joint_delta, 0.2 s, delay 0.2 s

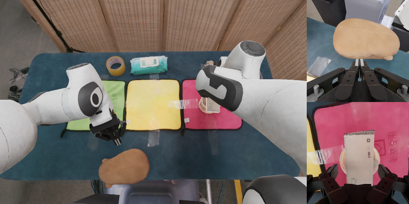R joints 10 17 -13 -125 7 141 -50, 555 -274 112, -1 2 -100, -6 -100 -2, 78. L joints -5 3 -3 -142 -21 113 114, 323 133 132, -53 -27 -80, -46 89 0, 1. Camera 221 -30 829, 37 4 -93, 7 -100 -1

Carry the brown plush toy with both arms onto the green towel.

R532379500410441492556501 L500500500500500500500499
